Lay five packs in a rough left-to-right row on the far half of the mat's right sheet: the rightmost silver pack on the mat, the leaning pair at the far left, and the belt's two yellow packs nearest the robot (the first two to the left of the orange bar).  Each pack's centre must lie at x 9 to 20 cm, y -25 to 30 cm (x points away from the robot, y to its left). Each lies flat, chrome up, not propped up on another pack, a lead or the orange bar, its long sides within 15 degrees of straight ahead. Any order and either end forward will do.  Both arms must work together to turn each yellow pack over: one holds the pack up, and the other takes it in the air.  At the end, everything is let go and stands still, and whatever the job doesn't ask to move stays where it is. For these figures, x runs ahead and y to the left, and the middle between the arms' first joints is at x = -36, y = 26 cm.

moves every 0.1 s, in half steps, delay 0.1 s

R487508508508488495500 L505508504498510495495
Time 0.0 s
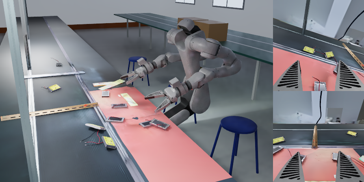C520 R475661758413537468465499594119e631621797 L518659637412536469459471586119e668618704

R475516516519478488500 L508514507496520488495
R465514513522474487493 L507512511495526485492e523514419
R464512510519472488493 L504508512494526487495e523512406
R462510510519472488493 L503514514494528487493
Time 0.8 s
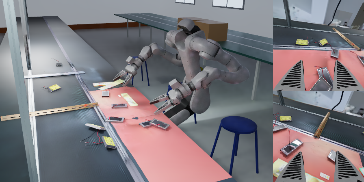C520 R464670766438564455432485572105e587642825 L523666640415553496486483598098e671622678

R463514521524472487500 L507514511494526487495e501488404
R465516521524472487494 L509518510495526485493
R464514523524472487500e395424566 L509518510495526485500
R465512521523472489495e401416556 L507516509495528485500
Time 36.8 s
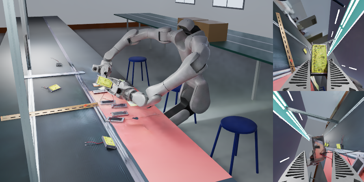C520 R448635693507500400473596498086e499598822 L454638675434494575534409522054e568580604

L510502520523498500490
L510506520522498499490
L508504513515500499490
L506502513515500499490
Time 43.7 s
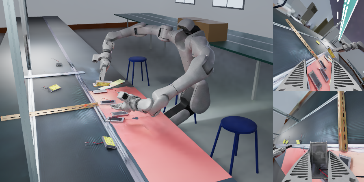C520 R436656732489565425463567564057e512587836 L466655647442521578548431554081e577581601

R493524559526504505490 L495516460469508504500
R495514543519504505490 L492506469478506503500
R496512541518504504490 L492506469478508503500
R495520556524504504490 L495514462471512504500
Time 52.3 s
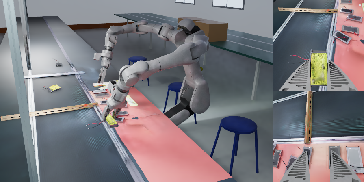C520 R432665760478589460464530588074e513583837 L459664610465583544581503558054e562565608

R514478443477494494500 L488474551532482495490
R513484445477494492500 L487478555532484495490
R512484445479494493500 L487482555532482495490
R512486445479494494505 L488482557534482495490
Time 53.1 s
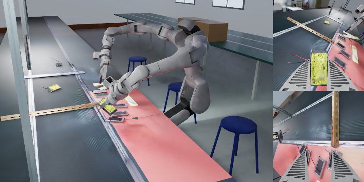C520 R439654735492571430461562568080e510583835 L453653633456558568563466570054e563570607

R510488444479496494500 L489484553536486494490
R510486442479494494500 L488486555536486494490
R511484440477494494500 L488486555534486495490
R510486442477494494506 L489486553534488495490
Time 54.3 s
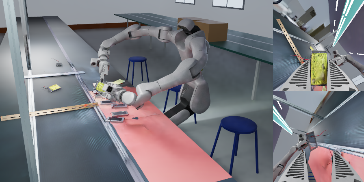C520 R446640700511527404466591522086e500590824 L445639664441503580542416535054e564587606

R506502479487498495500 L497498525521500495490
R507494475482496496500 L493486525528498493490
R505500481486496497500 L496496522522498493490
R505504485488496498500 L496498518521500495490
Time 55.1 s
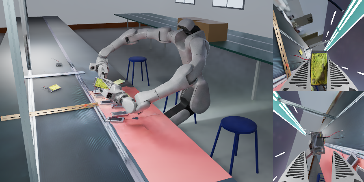C520 R447638694516509402471596504086e495597817 L444637671439485578536407510054e561596609

R503500491490498498500 L498500512517500495490
R503506491491496497500 L496494511518498496490
R505504491491496497500e497534478 L498496512518498496490
R507508492494498498500e501530485 L498498510512500496490
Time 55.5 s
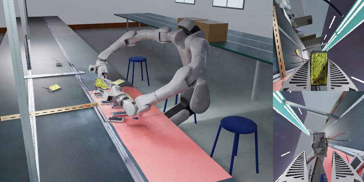C520 R447635691517500402471596495086e494601814 L443637673438478575533405500054e560599610

R510520502 L498498506507500498490
R506514502
R504506501
R506506502 L499496497
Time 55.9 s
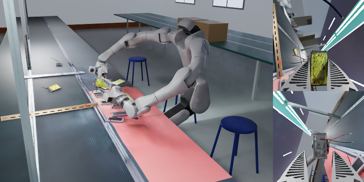C520 R447637691517499401473596495086e494603813 L443637674438477575532405497054e560601611

R506506502 L499496497
R501504503
hold
hold
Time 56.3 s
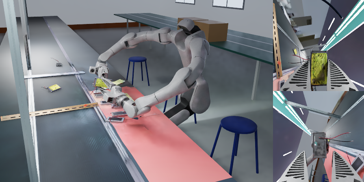C520 R448637691518500402473596495086e494603812 L443636673437476574532405497054e560601611

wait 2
R506502479
R508502460500498500500
R505496462
R502496467
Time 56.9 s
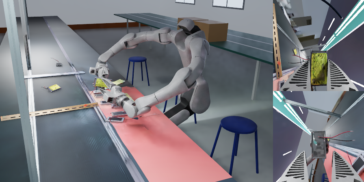C520 R450638686519500402473596495086e494604811 L443636673437476574532405497054e560601611

R500498470
R503498474e500516489
R500496481e501516492
R506510489501498498496
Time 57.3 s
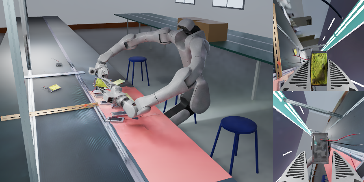C520 R450637681518499402473596494086e493605808 L443636673437476574532405497054e560601611

R506508489
R505500487
R502498488
R500498489
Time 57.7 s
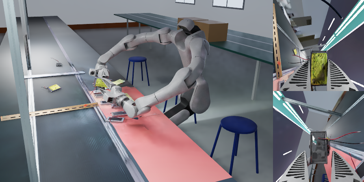C520 R451639680520500402473596495082e493607807 L443636673437476574532405497054e560601611

R500496489498502499494
R498496489497502501494
R496496492499502502463
R495496496500502500466
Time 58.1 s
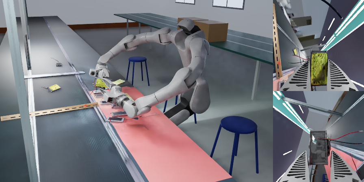C520 R451638678519499402473596494058e493607807 L443637673437476574532405497054e560601611

R496496499500500500484
R496496499500500500485
R496496499500502500485
R496496499
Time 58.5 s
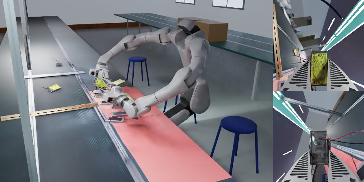C520 R451638678519500402473596494058e493607807 L443636673437476574532405497054e560601611

R496498499
R496498499
R496498499
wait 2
L501500503500500500525
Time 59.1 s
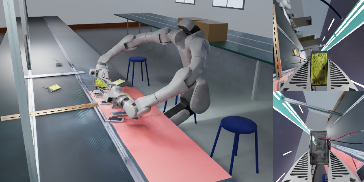C520 R451638678519500402473596494058e493607807 L443636673437476574532405497054e560601611

L501500503500500500525
L500502500498500499517
L499504497
hold
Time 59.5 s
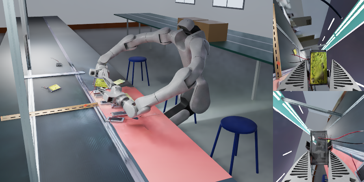C520 R451638678519500402473596495058e493607807 L443636673437476574532405497077e561601610

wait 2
R490500528 L516506478
R478500556 L537510458
R482506544 L527512467
R488514545516502504490 L529506468
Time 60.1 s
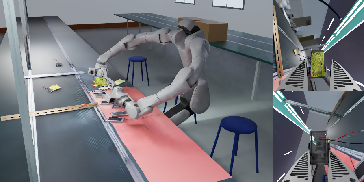C520 R447637684518499402473596494058e493605810 L447637668437476574533406498077e564600609

R492522563531504507490 L542500460
R490508550523504506490 L532500469e530504487
R495510549521504507490e519482541 L529490472e535500487
R499530561531506509490e527480548 L541486468
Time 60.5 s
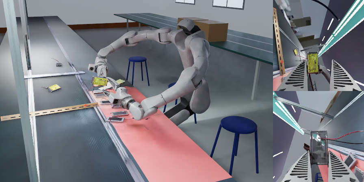C520 R446641693515517403468594512058e496599817 L453634662437476574533406497077e569598606

R501524549522504504490 L530490475
R501520549522504504490 L523478478
R500530559531506509490 L527464478
R501516545519504505490 L519470482
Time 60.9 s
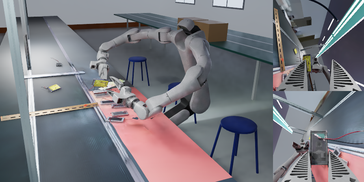C520 R445648704509538408464588532058e500596824 L459630657437477574532405497077e574596604

R503514546519504505490 L507488492
R504530559530506506490 Le506510500
R503516544521504506490 Le506512502
R501516545521504506490 L506514502
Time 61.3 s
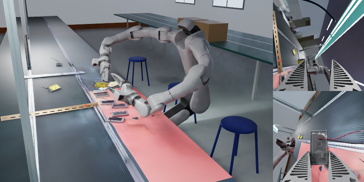C520 R445652713504552414462580546058e504592830 L460627655437476574533406498077e577595603

R502528558530506506490 L504510501
R503518544519504505490
R503516544521504506490
R503530561531506507490
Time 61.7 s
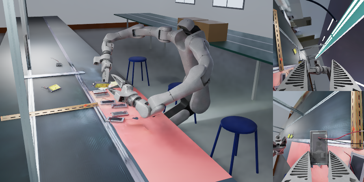C520 R445657723498566425461569562058e507590833 L460628656437477574532405497077e578595603

R504516542519502505490
R504518542519502505490
R503532561531506507490
R504518542522504504490
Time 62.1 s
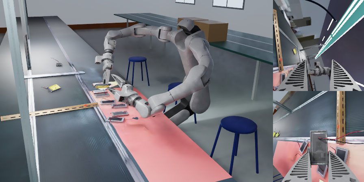C520 R445663734492579440461553575058e510588835 L460628656437476574532405497077e578596603

R502516541519504505490 Le504512501
R502530560530506506490 Le504512501
R502520541521504506490 L503512503
R498518540521504507490
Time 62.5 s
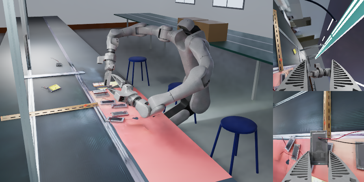C520 R445667743487587453462539584058e511587836 L461630656437477574531405497077e578596603

R499530557529506508490 L496492499
R499518538519504505490 L496494499
R498524533521504506490
R499542549531506509490
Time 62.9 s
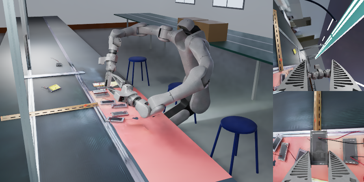C520 R445673753481594470464522591058e512587836 L460628656437476574532405497077e578597603

R502530529519502505490
R503538520519502505490
R500560530528506506490
R505546517519504505490
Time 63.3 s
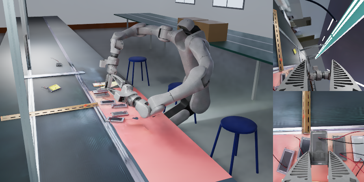C520 R444682759476596488467503594058e510588835 L460628656437477574532405497077e578597603

R502544505506500502490 Le506512502
R499558508 Le506512502
R503558510 L506512502
R502546507
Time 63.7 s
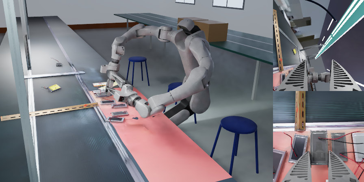C520 R445691760475596490467501594058e509590834 L460630656437477574531405497077e579598603

R501532504 L497490497
R501524504 L497492497
R499518502
R499514504
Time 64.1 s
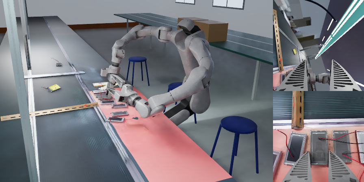C520 R445695760475596490467501594058e509591834 L460628656437476574532405497077e579598603

R499508504502500501515e495490496
R499506504502500501515e494488498
R488492498501498503511
R490494498
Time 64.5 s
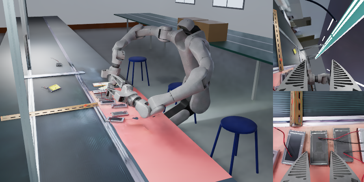C520 R445696760476597491467501594070e509590833 L460628656437477574532405497077e579598603

hold
R501504503
R501504503
R501490503
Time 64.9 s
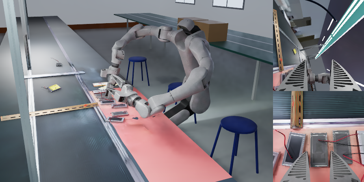C520 R445696760475597491467500594070e508590833 L460628656437477574532405497077e579598603

R499476502
R500468500
R499466497
R499470497
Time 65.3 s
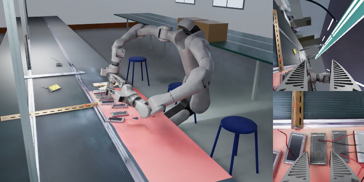C520 R445692761476597492466500594070e508589833 L460628656437477574532405497077e579598603

R499474497
R499478497 Le506512502
R499482497e501478503 Le506512502
R499484497e501476503 L506512502
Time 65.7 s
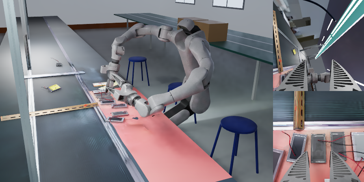C520 R447690762477597492466499594070e509587834 L460628656437476574532405497077e580599603

R485470488
R490478492 L497490497
R499488497 L499490497
R501492498
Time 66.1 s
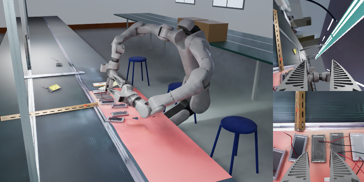C520 R444686761475597491466500594070e508585834 L460628656437476574532405497077e580599603

R501496498e502484501
Re502484501
R488486491
R493492495
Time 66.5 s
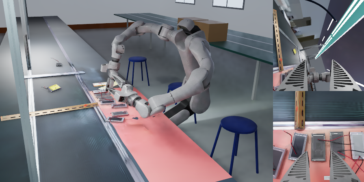C520 R444685760475596491466500594070e508583834 L460628656437477574532405497077e580600603

hold
hold
hold
hold
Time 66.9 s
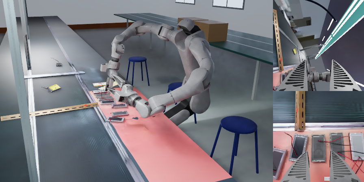C520 R445685761475597492466500594070e508583834 L460628656437477574532405497077e580600603

hold
hold
R523476506
R546450514
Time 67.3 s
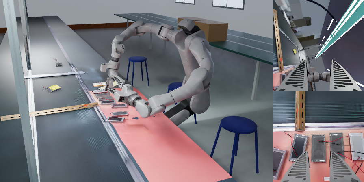C520 R446684761476597491467500594070e511583835 L460628656437477574532405497077e580600603

R558436523
R559434526
R550442520
R524422509495500507500
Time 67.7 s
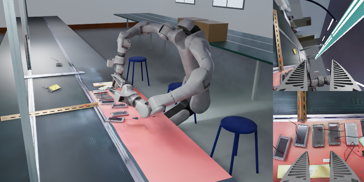C520 R461676767480598493467500594070e519583840 L460628656437477574532405497077e580600603

R498432499496500511500e531474513
R485446495496500511500e519484507
R473458492497500509500
R490486498
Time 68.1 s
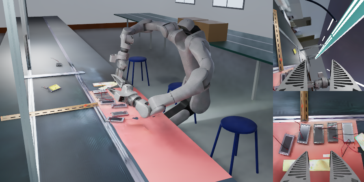C520 R461668766476597491467501594070e524580842 L460628656437477574532405497077e580600603

hold
hold
hold
hold
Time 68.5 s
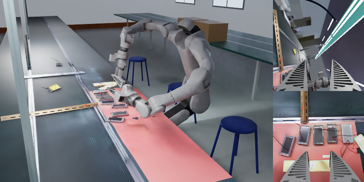C520 R461668767476597491467500594070e523579842 L460628656437477574532405497077e580600603

hold
hold
hold
hold
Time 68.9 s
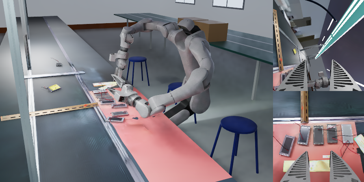C520 R461668767476597491467500594070e523579842 L460628656437477574532405497077e580600603

hold
hold
hold
hold
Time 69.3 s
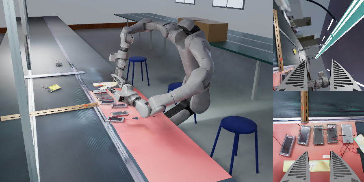C520 R461668767476597491467500594070e523579842 L460628656437477574532405497077e580600603

hold
hold
hold
hold
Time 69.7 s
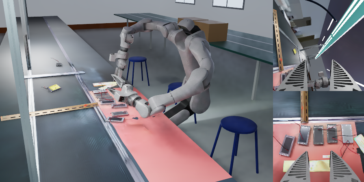C520 R461668767476597491467500594070e523579842 L460628656437477574532405497077e580600603

done
